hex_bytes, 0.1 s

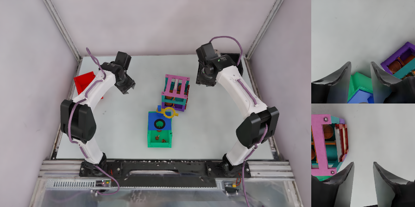R 211 741 537, 10 85 51, 98 0 -20, 30. L -160 808 553, -4 91 41, 75 -25 62, 29. Camera 968, -2 87 50, 100 3 0

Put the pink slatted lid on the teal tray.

800800800800800800A3A800800800800800800A33
